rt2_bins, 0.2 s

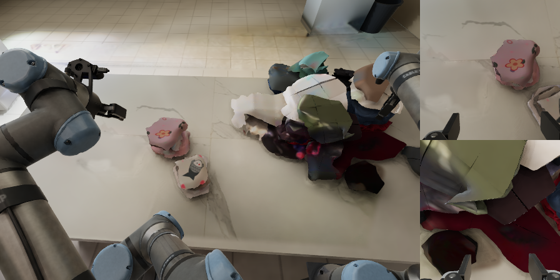R 584 -581 283, 3 -2 -100, 75 -65 4, 65. L 375 412 428, 49 1 -87, -1 -100 -2, 88. Camera -74 68 905, 62 4 -79, 6 -100 -1

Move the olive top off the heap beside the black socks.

0 149 167 123 122 121 127 64 128 128 128 128 128 128 0
